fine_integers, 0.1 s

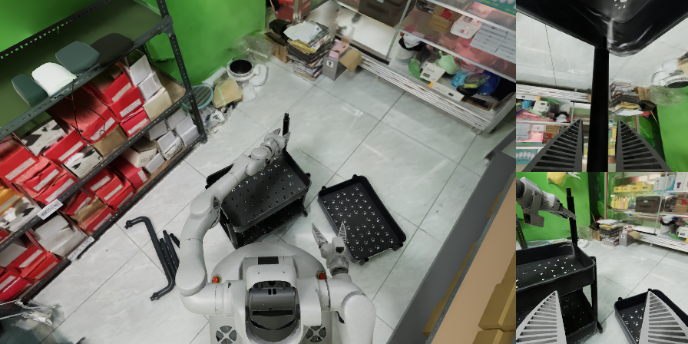R 338 -267 529, 93 -1 -38, -2 -100 0, 119. L 836 -110 567, 79 -41 -45, 46 89 -1, 46. Camera -138 21 1786, 52 1 -85, -3 -100 -3
33765,-26664,52852,26040,-249,17488,11885,83554,-11029,56732,4820,19903,-3061,4606

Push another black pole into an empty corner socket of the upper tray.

33765,-26664,52852,26040,-249,17488,11950,81836,-9975,56954,4801,19882,-3090,4846
